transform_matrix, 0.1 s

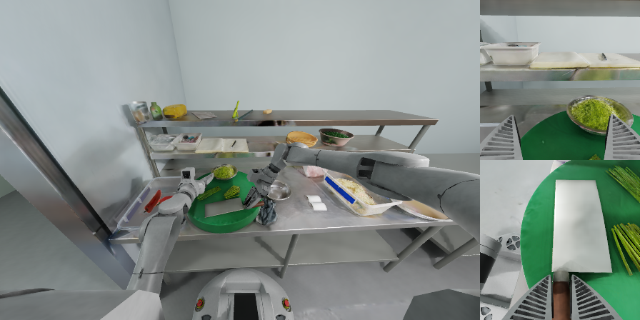R 393 -15 95, -11 49 -87, 97 23 0, 23. L 493 236 215, 96 1 -27, 1 -100 2, 119. Base. Camera -116 28 664, 87 -1 -50, 0 -100 1
right matrix: -0.198 0.974 -0.112 0.393 0.844 0.227 0.485 -0.015 0.498 0.002 -0.867 0.095; gripper: 0.023
left matrix: 0.268 0.013 0.963 0.493 0.020 -1.000 0.008 0.236 0.963 0.017 -0.268 0.215; gripper: 0.119
base: 0.000 0.000 0.000

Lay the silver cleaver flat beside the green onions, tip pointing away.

right matrix: -0.200 0.973 -0.112 0.393 0.845 0.230 0.483 -0.016 0.496 0.002 -0.869 0.107; gripper: 0.000
left matrix: 0.268 0.013 0.963 0.493 0.019 -1.000 0.008 0.236 0.963 0.017 -0.268 0.215
